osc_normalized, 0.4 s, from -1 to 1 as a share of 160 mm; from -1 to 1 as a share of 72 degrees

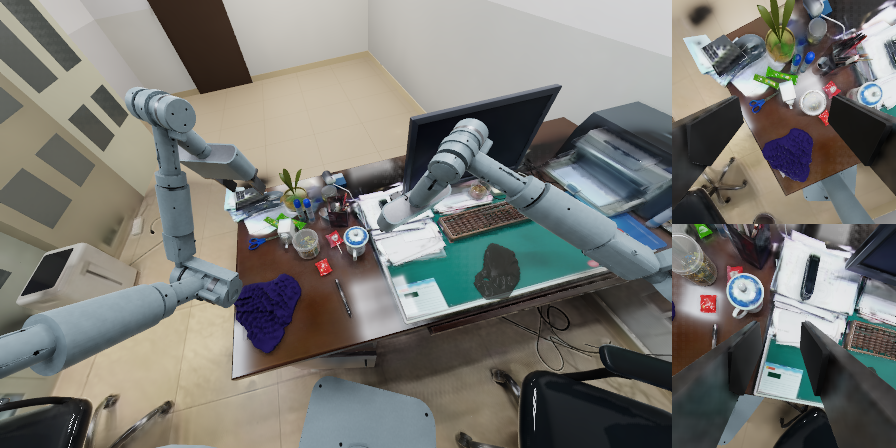R 661 -15 242, 33 17 -93, 63 -78 8, 38. L 662 418 337, 33 0 -95, -1 -100 0, 88. Base. Head 14 54. Camera 261 12 777, 56 22 -80, 21 -97 -12

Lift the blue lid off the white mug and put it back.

[0.125, 0.530, -0.312, 0.019, 0.035, 0.014, 0.16, 0.002, 0.001, 0.000, 0.000, 0.000, 0.000, -0.99, 0.000, 0.000, 0.000, 0.000, 0.000]
